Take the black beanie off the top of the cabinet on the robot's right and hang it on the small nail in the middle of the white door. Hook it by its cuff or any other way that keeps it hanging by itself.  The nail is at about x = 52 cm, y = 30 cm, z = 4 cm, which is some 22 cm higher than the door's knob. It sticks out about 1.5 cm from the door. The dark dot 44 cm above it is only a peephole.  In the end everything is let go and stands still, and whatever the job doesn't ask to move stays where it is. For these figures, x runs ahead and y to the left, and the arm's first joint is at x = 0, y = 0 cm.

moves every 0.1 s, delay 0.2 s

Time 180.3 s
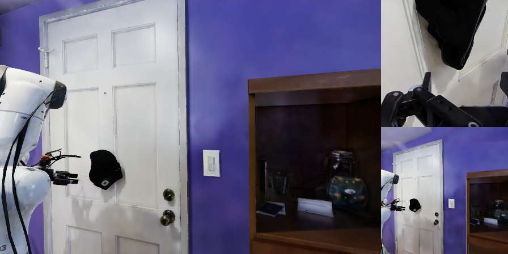C501 R353571505581524554553509416088e362468415

done
